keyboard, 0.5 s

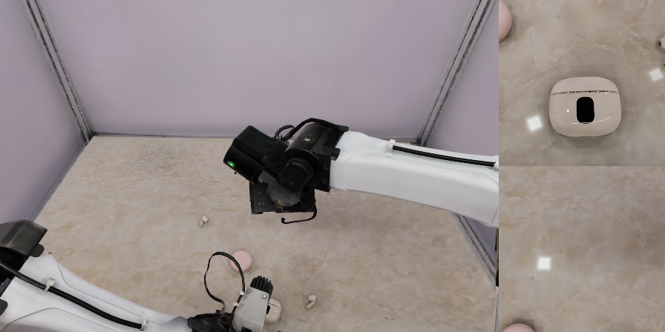R 60 463 436, 1 80 60, 100 -3 2, 62. L 12 594 238, 27 68 68, 93 -1 -37, 76. Camera 657, 0 66 75, 100 0 0

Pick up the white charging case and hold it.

L> d1 w1
